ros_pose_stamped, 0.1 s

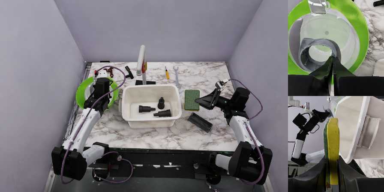R 282 -188 251, 41 91 -8, 23 -19 -95, 13. L 318 337 216, 78 36 -51, 33 -93 -14, 4. Camera -162 30 974, 53 8 -85, 10 -99 -3
right_pose: {position: {x: 0.2820, y: -0.1879, z: 0.2514}, orientation: {x: -0.732, y: 0.049, z: -0.240, w: 0.636}}
right_gripper: {position: 0.0130}
left_pose: {position: {x: 0.3177, y: 0.3370, z: 0.2157}, orientation: {x: -0.861, y: -0.114, z: -0.474, w: 0.144}}
left_gripper: {position: 0.0036}

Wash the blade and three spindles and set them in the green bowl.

right_gripper: {position: 0.0000}
left_pose: {position: {x: 0.3175, y: 0.3369, z: 0.2153}, orientation: {x: -0.861, y: -0.114, z: -0.474, w: 0.143}}
left_gripper: {position: 0.0000}
